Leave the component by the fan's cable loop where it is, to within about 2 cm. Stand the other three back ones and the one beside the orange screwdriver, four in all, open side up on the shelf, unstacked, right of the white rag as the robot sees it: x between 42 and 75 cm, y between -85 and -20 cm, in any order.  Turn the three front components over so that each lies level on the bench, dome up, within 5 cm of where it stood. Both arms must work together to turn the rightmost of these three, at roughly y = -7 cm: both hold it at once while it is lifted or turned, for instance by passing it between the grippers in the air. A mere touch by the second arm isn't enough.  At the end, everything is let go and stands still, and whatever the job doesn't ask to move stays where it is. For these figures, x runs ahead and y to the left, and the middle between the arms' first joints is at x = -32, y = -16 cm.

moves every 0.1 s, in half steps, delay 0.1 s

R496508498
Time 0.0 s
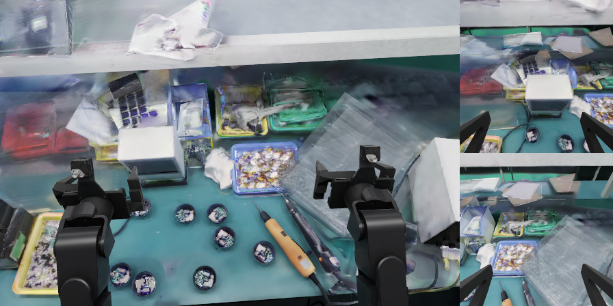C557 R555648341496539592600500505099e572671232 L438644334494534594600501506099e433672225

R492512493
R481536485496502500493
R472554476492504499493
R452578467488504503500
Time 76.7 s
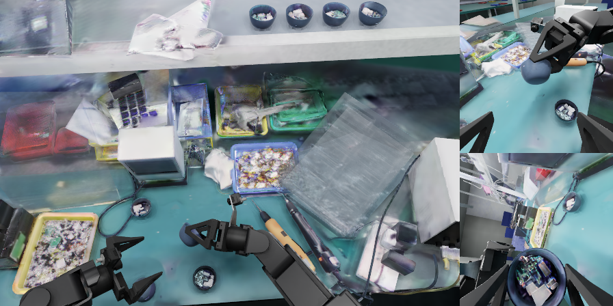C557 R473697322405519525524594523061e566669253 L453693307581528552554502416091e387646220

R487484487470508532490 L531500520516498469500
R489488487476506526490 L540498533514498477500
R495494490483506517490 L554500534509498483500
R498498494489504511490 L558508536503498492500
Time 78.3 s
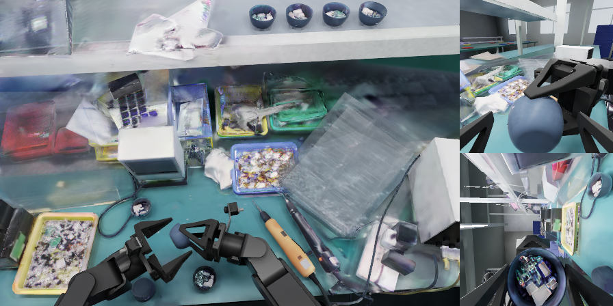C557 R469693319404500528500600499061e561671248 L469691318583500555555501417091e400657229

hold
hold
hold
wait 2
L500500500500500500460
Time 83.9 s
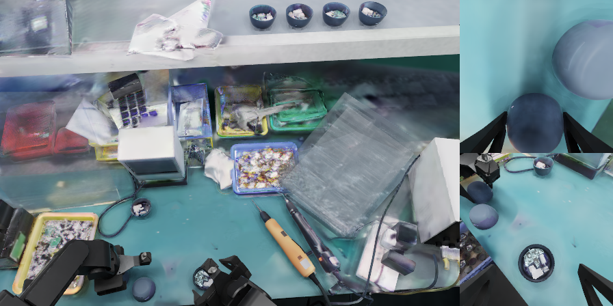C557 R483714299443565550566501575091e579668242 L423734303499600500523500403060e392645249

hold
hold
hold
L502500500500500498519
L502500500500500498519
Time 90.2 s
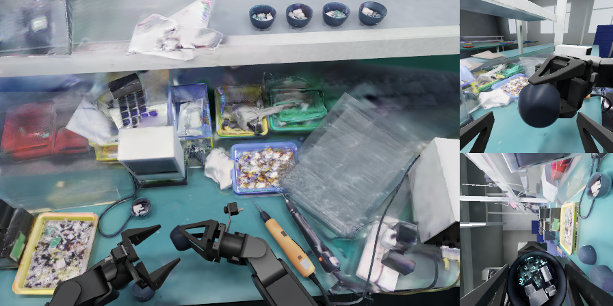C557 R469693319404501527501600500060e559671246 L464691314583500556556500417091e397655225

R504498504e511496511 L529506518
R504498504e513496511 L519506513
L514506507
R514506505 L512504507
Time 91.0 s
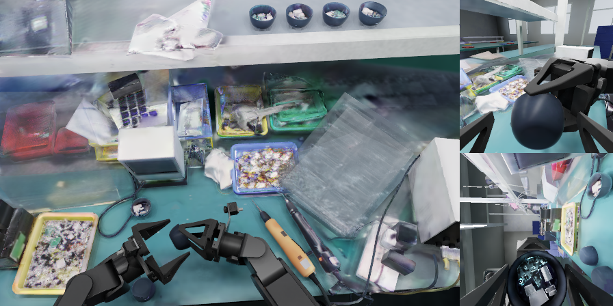C557 R468693320404501528501600499060e560671247 L468691317583500556556500417091e400657228

L508500505
L504502502
hold
hold
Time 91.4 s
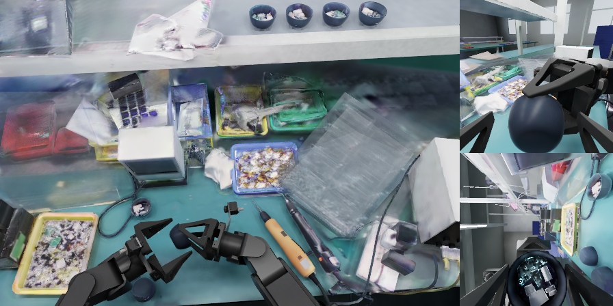C557 R468692320404501528501600500060e560671247 L469691317583500555555500417091e401657229

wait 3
L500500500500500500460
L500500500500500500460
L500500500500500500471
L498500500500500500488
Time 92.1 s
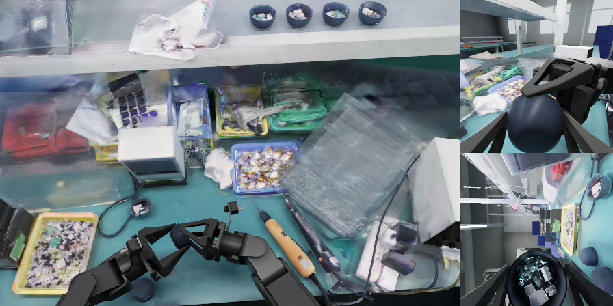C557 R469692320404501528501600500060e560671248 L469691317583500555555500417059e401658229

L498500500500500500489
L498500500500500500489
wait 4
R500500500500500500523
R500500500500500500523
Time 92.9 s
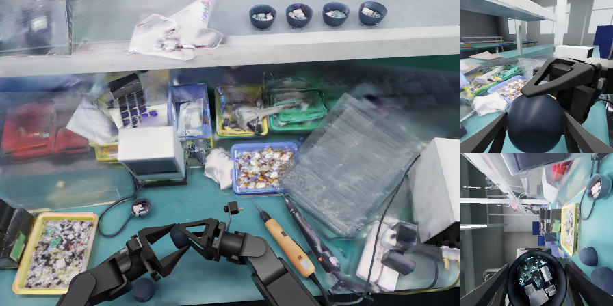C557 R469692320404501528501600500060e560671248 L469691317583500555555500417059e401658229

R500500500500500500517
hold
hold
hold
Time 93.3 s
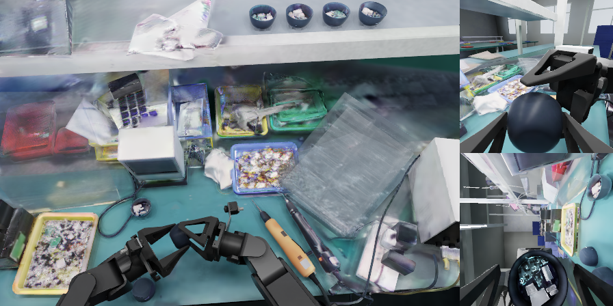C557 R469692320404501528500600499081e560671248 L469692317583500555555500417059e401657229

hold
R506500502 L496498498
R512500507 L490498493
R533498514504500496500 L481504485498500504490
R551496517509502493500 L474508476493500508490
R581486519519504483500 L476514468487500517490
R599476519526506478500 L482518467484500523490
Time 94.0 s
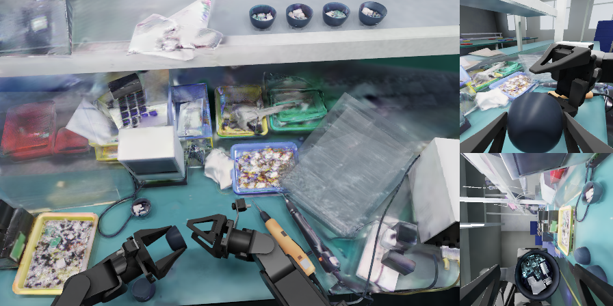C557 R473693322404502528503600501081e564670248 L467692316583503555555501417059e399656228

R618466508536508468500 L500518470480502529490
R627466494543508461500 L512520477476500536490
R625462482543506463500 L523516480475500538490
R621460486540506465500 L530516478473502540490
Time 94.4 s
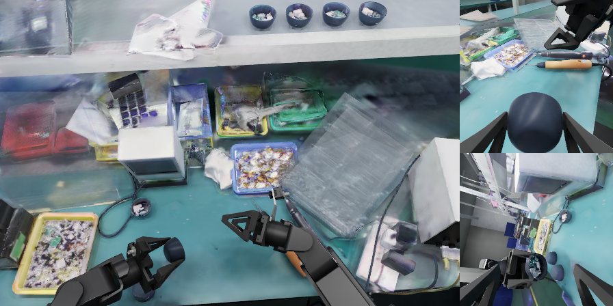C557 R499687325409519536530591528081e584666244 L465700311576539551556500417059e397655224

R597464488534506470500e569474452 L535520480473504540490
R581472487528504474500e551478457 L547518481474504536490
R551480489519504485500 L553514485474502536490
R531486490513502491500 L549514489473502538490
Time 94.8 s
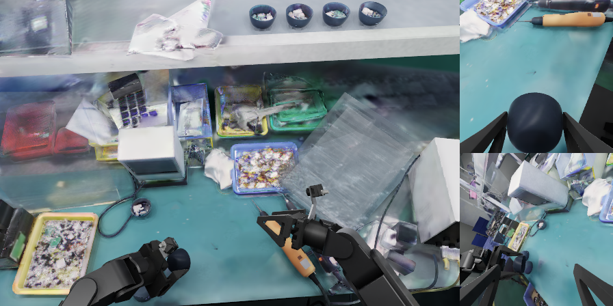C557 R518682325415529545549574545081e599660238 L468709307555574538556501417059e400657226

R517498491504500494500 L549516487471504538490
R507502490 L547520487471504538490
R503504492 L545524489474502536490
R503504492 L539532487471502538490
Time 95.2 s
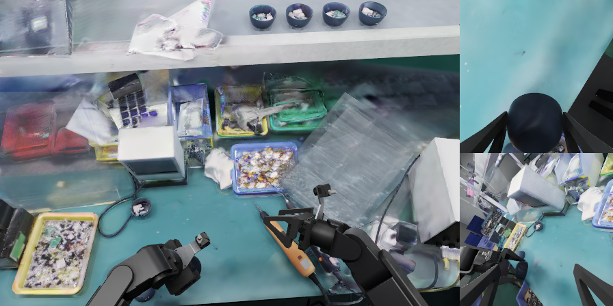C557 R521680325416529546552571548081e601659236 L473713304527594520556501417059e410662235

R503504492 L533542484474502532490
R502504494 L529548490480500527490
L517558487483500521490
L515560489487500513490
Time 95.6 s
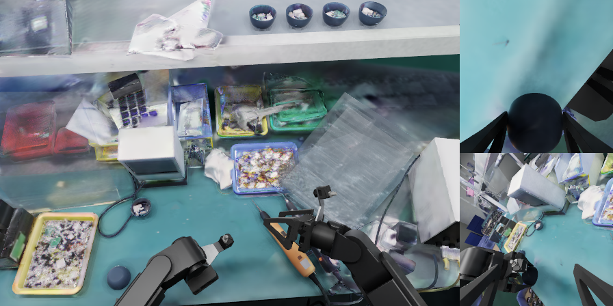C557 R521680324416530546551571548081e601659236 L478721303505600504555501417059e421665243

L505556492493500508490
L502552494e507496516
L500538494e501496516
L496526496
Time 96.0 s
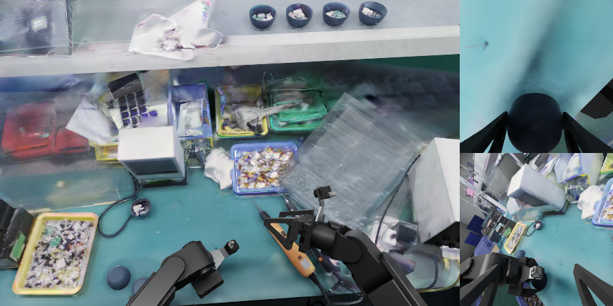C557 R521681324416530546552571548081e601659235 L480731302501600501555501417059e425666246

L498516496
L498512496
L500506496
L500504496
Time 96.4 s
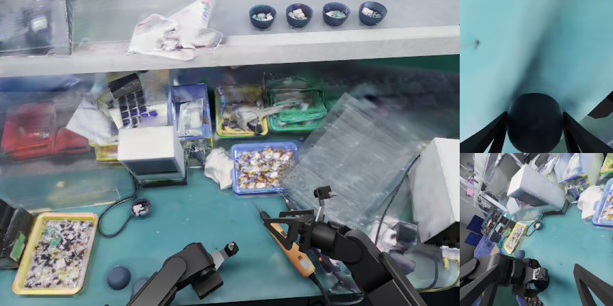C557 R521681324416530546552571548081e601659235 L479733302500600501555500417059e425665247

hold
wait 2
L500502498498500500520
L500502498498500500520
L500500500500500500514
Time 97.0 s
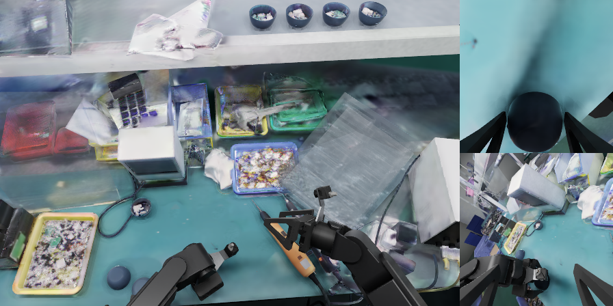C557 R521681324416530546552571548081e601659235 L479734301500600500555500417070e425665247

hold
hold
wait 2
L502492500
L502482500
